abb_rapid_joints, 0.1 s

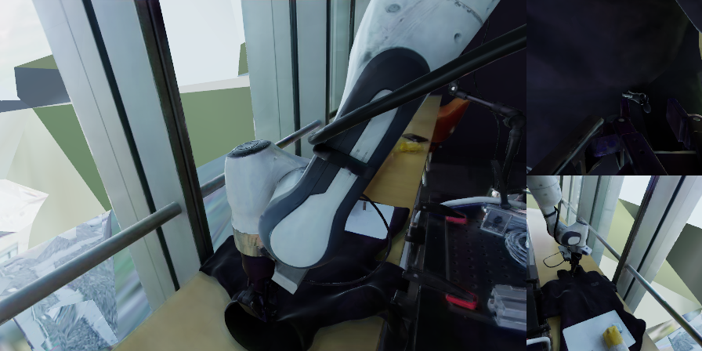R joints 33 53 -7 -99 11 151 16, 576 286 57, 0 0 -100, -5 100 0, 40. Camera 339 569 519, 55 -73 -41, -82 -57 -9
MoveAbsJ [33.1,52.7,-7.0,-98.6,10.6,150.9,16.4], vmax, fine, tool0;
g_MoveTo 39.5;

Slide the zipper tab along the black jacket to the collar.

MoveAbsJ [34.0,46.6,-7.9,-102.0,9.9,148.1,16.8], vmax, fine, tool0;
g_MoveTo 39.3;
